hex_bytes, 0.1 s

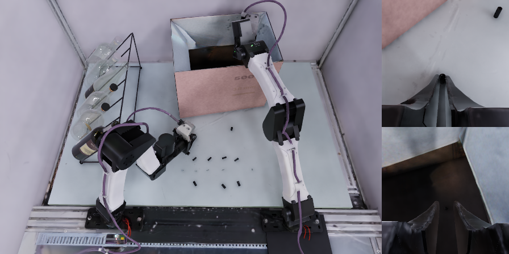R 188 756 799, 18 55 82, 98 0 -21, 20. L -14 933 510, 63 23 74, 76 0 -65, 8. Camera 954, -2 86 51, 100 3 0

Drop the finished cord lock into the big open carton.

8477F378E8218057EBC507E88067FA8007F5800C50
